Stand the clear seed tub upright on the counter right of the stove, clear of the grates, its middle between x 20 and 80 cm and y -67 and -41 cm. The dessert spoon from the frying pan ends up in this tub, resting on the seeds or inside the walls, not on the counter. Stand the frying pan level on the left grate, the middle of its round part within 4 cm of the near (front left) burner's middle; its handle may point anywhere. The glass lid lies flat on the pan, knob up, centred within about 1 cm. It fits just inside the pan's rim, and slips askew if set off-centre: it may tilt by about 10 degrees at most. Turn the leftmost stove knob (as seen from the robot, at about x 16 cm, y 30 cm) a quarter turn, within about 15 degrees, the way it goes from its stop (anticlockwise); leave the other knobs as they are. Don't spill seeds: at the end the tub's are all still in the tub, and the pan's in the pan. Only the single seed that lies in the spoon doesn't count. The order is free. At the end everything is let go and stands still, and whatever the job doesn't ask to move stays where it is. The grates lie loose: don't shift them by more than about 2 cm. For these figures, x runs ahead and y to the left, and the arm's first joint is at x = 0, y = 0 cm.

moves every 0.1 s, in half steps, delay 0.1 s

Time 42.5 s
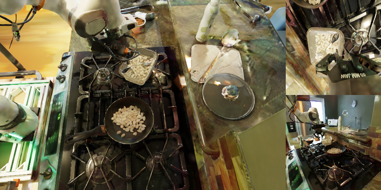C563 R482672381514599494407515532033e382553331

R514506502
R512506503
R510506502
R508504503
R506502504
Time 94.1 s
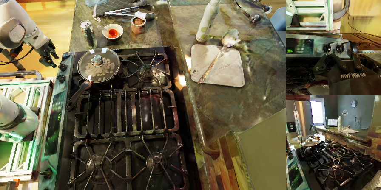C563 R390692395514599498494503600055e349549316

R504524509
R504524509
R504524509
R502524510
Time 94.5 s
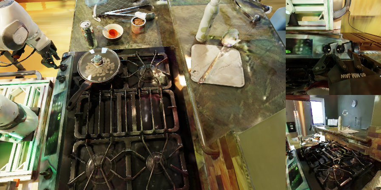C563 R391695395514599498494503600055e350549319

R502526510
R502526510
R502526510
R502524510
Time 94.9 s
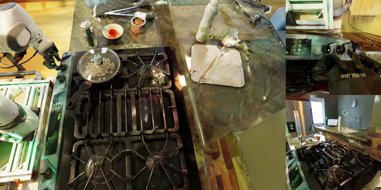C563 R392698395514599498493503600055e353549323

R501518511505498502500
R500512509505498502500
R498508510
R497504508
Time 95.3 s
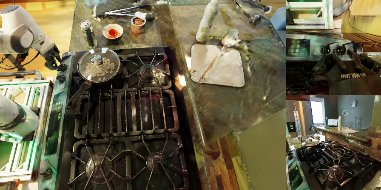C563 R392700395514599498493503600055e355549326

R499504507
R499502507
R498504505
R498504501
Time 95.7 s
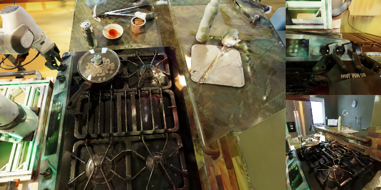C563 R392700396514599500493501600055e355549327

R499502498
R498502496
R500500496
hold
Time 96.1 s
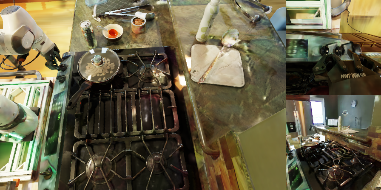C563 R392701396513599500493501600055e356549327

hold
hold
R502498499500500500460
R502498499500500500460
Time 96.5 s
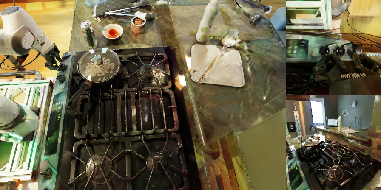C563 R392701396513599500493501600053e356549327

R502498499500500500460
R502498499500500500460
R502498499500500500469
R502498499500500500480
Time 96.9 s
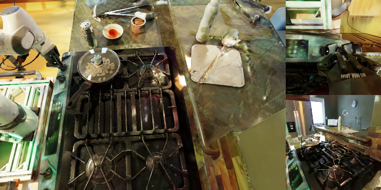C563 R392701396513599500493501600016e356549327

R500498500500500500486
R500498500500500500486
R500498500500500500486
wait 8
R500498500497486497490
R502498499493470494490
R502498499489458494490
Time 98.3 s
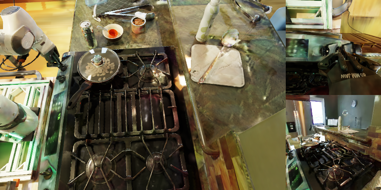C563 R392701396513599500490501599013e356549327

R502498499486450493490
R502498499485448491490
R502498499482446490490
R502498499481446491490
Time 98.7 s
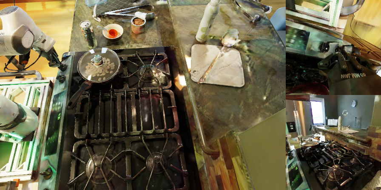C563 R392701396516599499467506594014e356549327

R502498499481446491490
R502498499481446491490
R502498499481446493490
R502498499480446494490
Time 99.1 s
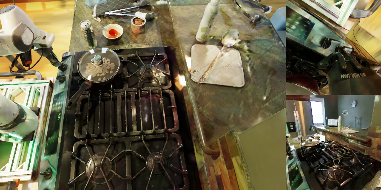C563 R392701396519598497444513582014e356549328

R502498499479446492490
R502498499479446492490
R503498501481446491490
R503498501481446493490
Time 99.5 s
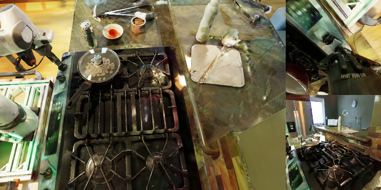C563 R392701396522597495425520564015e356549328

R503498501481448493490
R503498501480448494490
R503498501479448492490
R503498501479448492490
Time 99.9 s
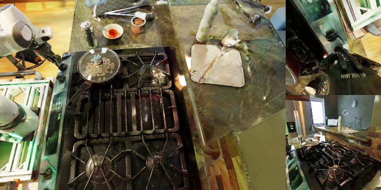C563 R392701396525597494412525541015e356549328

R503498501481448493490
R503498501481448493490
R503498501481448493490
R503498501480448494490
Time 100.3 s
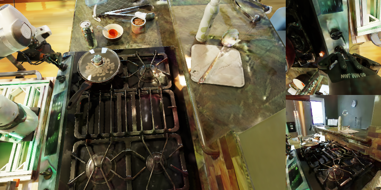C563 R393700396528596494405529515015e356549329

R503498501479450492490
R503498501484464494490
R503498501490478493490
R503498501493488494490
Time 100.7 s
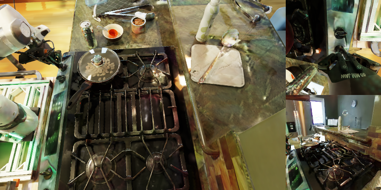C563 R393700396530595493405530493015e357549329

R503498501496492495490
R503498501496494495526
R503498501496496495526
R503498501496498495526
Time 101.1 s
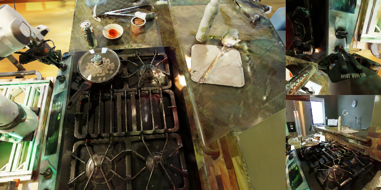C563 R393700395531595493405531489019e357549329

R500500504499500498518
R500502504502502499508
R499504503
R498504501
